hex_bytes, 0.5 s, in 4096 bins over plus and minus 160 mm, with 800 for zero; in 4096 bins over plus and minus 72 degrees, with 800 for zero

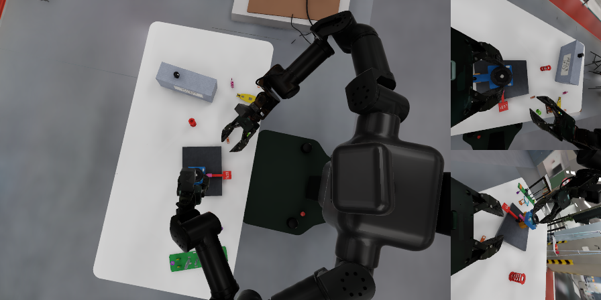R 14 1118 136, -61 47 -63, -56 30 77, 56. L -112 1080 13, 4 87 50, 100 -1 -6, 59. Camera 1193, 1 99 11, 100 -1 0

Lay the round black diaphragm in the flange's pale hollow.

80080080080080080068F7F97F98068007F47FFCF1
